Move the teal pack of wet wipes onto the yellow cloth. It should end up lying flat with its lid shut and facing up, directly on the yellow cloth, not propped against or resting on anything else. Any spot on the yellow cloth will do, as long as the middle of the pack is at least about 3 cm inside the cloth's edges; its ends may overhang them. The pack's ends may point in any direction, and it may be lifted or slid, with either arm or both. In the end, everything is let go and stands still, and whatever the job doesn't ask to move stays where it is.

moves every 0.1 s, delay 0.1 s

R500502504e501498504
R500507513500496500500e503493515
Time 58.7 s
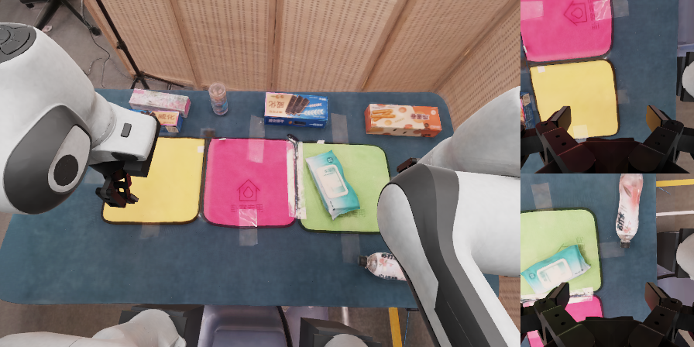C568 R568634285501600497488497401085e552548170 L443632302501600499490499401085e428548185

R499515528500493500500e505486533
R499526545500488501500e508479555
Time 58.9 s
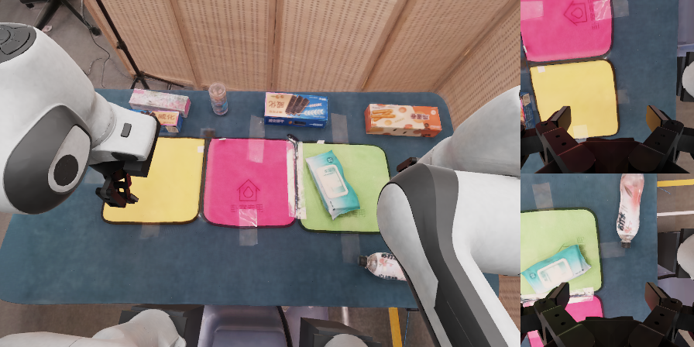C568 R568634286501600497489498401085e552548171 L443632302501600499490499401085e428548185

R497539559500484501500e511474578
R496553569499481501500e513475597
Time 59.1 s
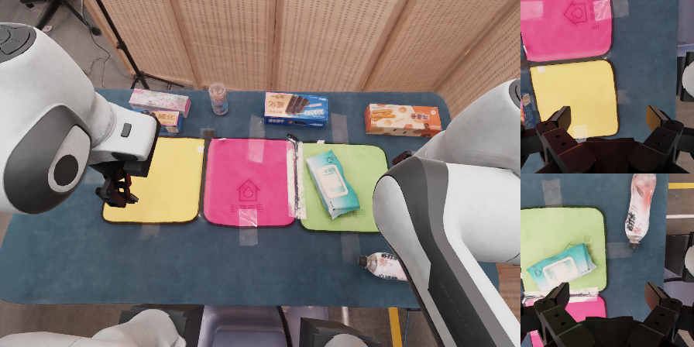C568 R568638294502600500497500400085e554545179 L443632302501600499490499401085e428548185

R494565574498480501500e513480611
R493575574498479501500e512489618
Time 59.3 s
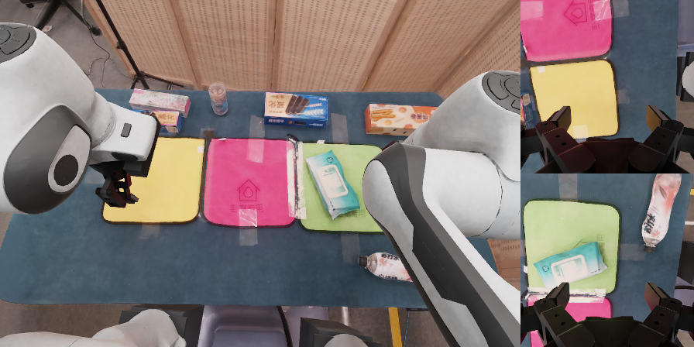C568 R568643301502600501504501400085e555542187 L443632302501600499490499401085e428548185

R492581570498479501500e510499619
R492582563498480501500e508509612
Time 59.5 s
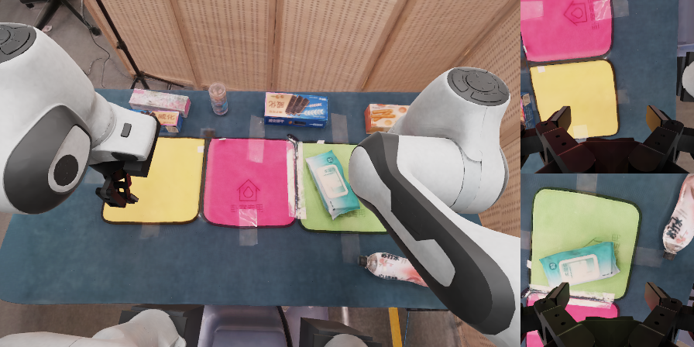C568 R567653310501600501514501401085e557540202 L443632302501600499490499401085e428548185

R492577553498482501500e506516599
R493565542499485501500e504518580
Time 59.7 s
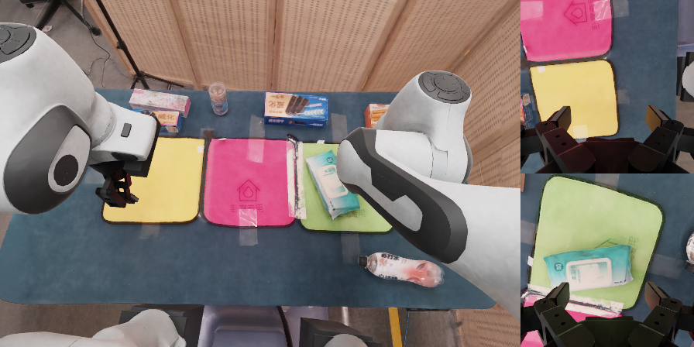C568 R566665318501600500523500403085e558541217 L443632302501600499490499401085e428548185

R494547530500489501500e502516557
R496527519500494501500e501511533
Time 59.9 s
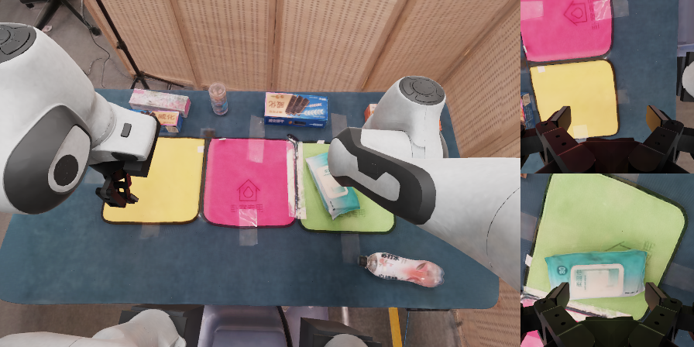C568 R565675324501600499530499405085e559543228 L443632302501600499490499401085e428548185

R497511512500496501500
R499502508
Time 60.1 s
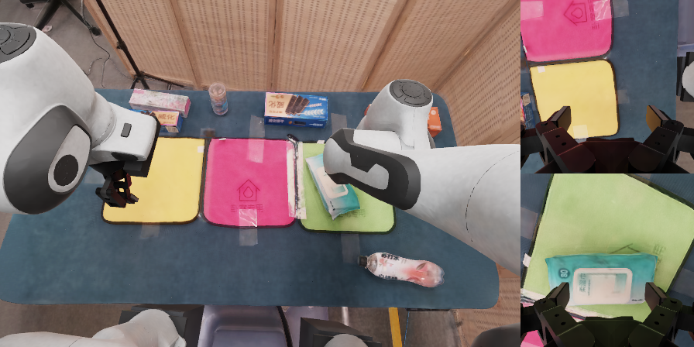C568 R565679326501600499533499406085e559545234 L443632302501600499490499401085e428548185

R499500505
R499501503
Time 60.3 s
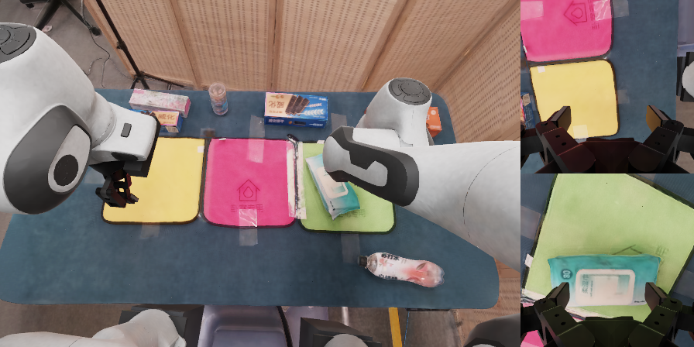C568 R565679327501600499534499406085e559545235 L443632302501600499490499401085e428548185

R499502501
R499502501
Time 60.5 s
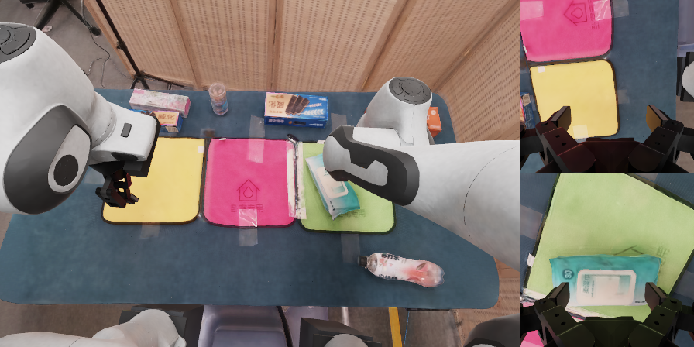C568 R565679327501600499534499406085e559545235 L443632302501600499490499401085e428548185

R499502501
R499502501
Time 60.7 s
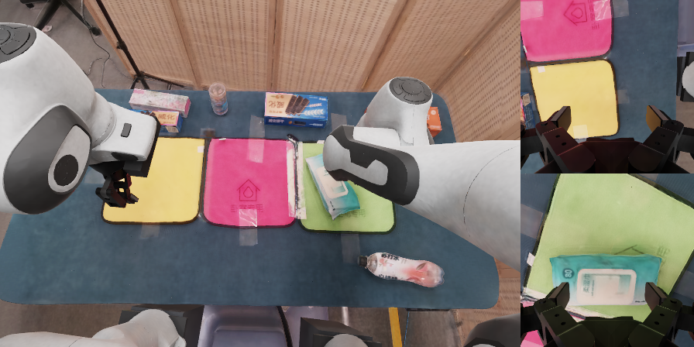C568 R565679327500600499535499406085e559545235 L443632302501600499490499401085e428548185

hold
hold
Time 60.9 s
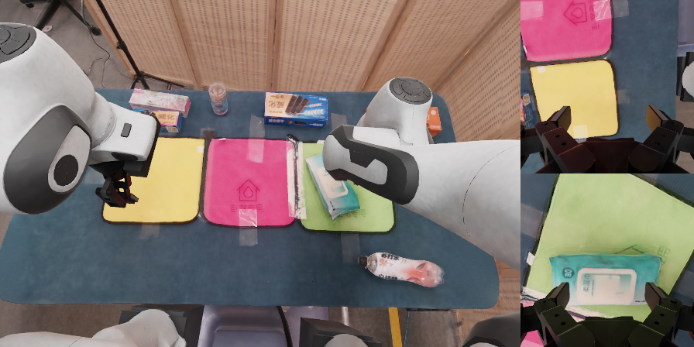C568 R565679327500600499535499406085e559545235 L443632302501600499490499401085e428548185

hold
hold
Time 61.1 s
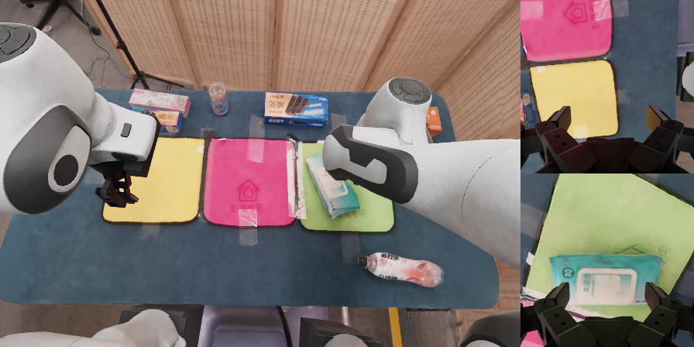C568 R565680328500600499535499406085e559545235 L443632302501600499490499401085e428548185

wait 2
R511506503
R522513507501501500500
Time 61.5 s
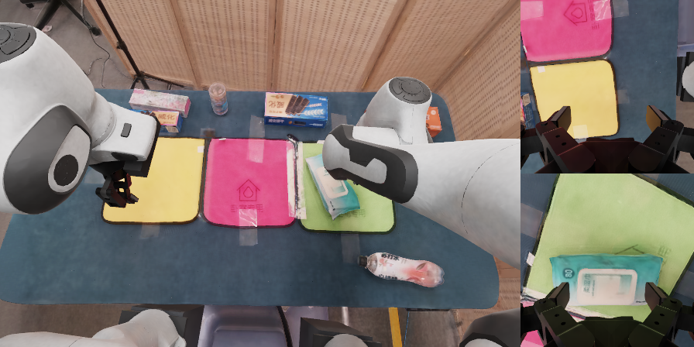C568 R565680328500600499535499406085e559546235 L443632302501600499490499401085e428548185

R532522510
R538529512
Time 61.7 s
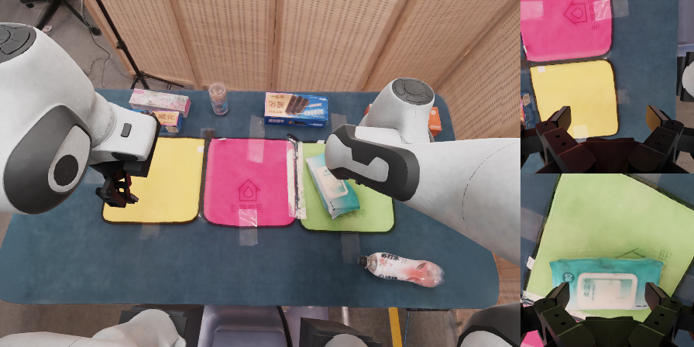C568 R569682329500600500534500406085e560546238 L443632302501600499490499401085e428548185

R530525510
R524530509499501500500
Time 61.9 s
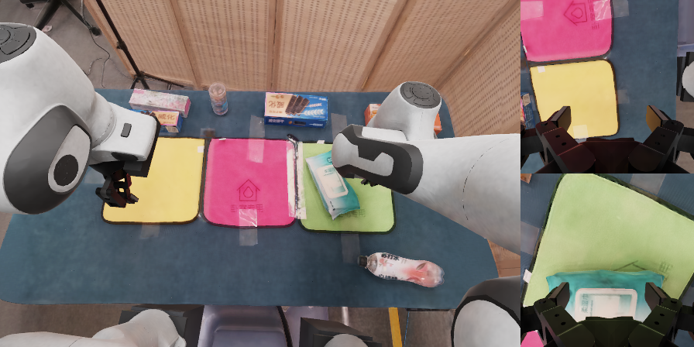C568 R574686330500600500534500406085e561548241 L443632302501600499490499401085e428548185

R518535509
R511529507
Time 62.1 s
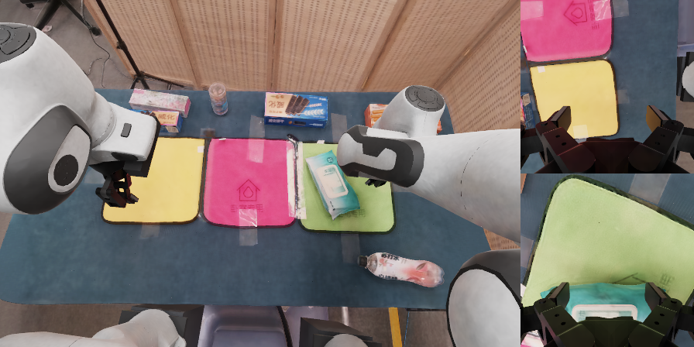C568 R577690331500600500533500406085e562550245 L443632302501600499490499401085e428548185

R506531504
R501530502
